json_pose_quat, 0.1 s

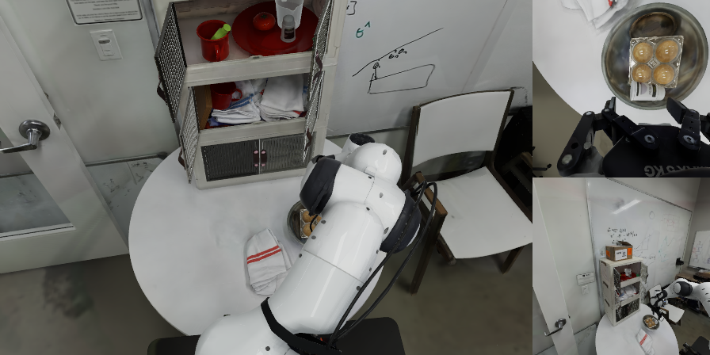R 556 -270 138, -16 10 -98, 98 -11 -17, 82. Camera -118 18 1389, 56 -5 -83, -9 -100 0
{"arm": {"position": [0.556, -0.270, 0.138], "rotation": [0.090, -0.743, -0.663, 0.029], "gripper": 0.082}}

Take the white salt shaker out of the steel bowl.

{"arm": {"position": [0.566, -0.270, 0.126], "rotation": [0.091, -0.763, -0.638, 0.047], "gripper": 0.081}}
